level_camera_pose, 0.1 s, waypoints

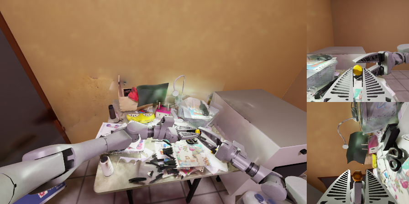R 264 511 473, -68 -8 73, -14 99 -2, 44. L 238 508 472, 98 14 14, 14 0 -99, 25. Base. Camera 648, 1 55 83, 100 -2 0
R566628368432492573486599498044 L560627368598514514514500401025 B500500500

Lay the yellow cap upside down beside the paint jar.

R566628368432493573487599498045 L559627368598515514514500401000 B499500501
